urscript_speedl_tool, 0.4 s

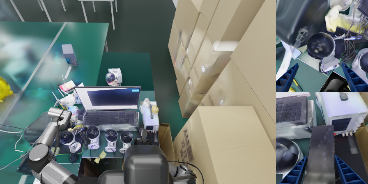R 63 1139 451, -2 72 69, 100 6 -4, 58. L -518 1060 475, -28 96 8, 85 21 48, 87. Camera 1294, 2 77 63, 100 -3 0

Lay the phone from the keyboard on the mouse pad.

speedl(in_tool([-0.086, 0.079, 0.065, 0.22, 0.02, -0.10]), a=5) # right
rq_move(214) # right
speedl(in_tool([0.000, 0.000, 0.000, 0.00, 0.00, 0.00]), a=5) # left
rq_move(33) # left
